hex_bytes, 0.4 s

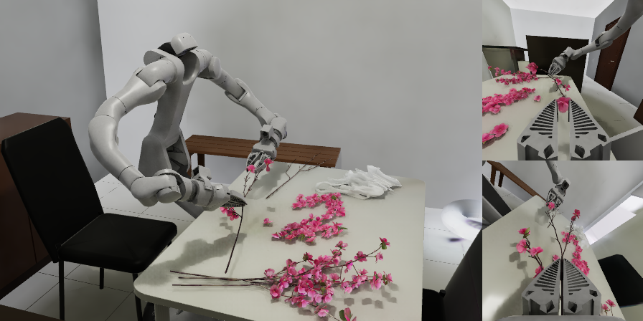R 6 700 1501, 66 45 60, 71 -64 -30, 4. L 44 693 1797, -38 25 -89, -92 -5 38, 27. Camera 823, 0 34 94, 100 0 0

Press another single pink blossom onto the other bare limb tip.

8067FC805800800800FFF7F880F80780380880172D
